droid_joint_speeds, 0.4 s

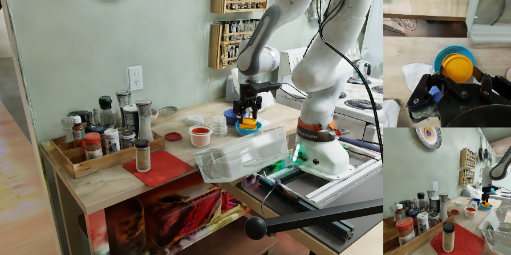R joints 1 -14 4 -170 5 152 1, 301 28 59, -8 2 -100, 2 100 2, 78. Camera -598 973 572, 75 -54 -39, -58 -81 0

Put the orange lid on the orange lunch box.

[0.01, 0.12, 0.01, 0.00, -0.01, 0.11, 0.03, 0.57]
